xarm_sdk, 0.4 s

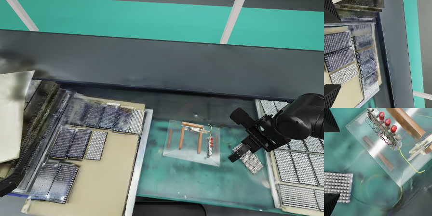R 348 -332 28, -7 10 -99, 61 -78 -12, 108. L 265 453 232, 76 -31 -57, -37 -93 1, 108. Camera 163 -4 740, 50 1 -87, 1 -100 0
right.set_servo_cartesian([347.7, -332.4, 28.2, -172.9, -0.3, 38.0])
right.set_gripper_position(850)
left.set_servo_cartesian([265.2, 452.5, 231.9, 179.3, -55.4, -21.2])
left.set_gripper_position(850)

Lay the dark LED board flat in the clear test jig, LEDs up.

right.set_servo_cartesian([394.0, -365.3, 34.5, -179.8, 0.2, 34.2])
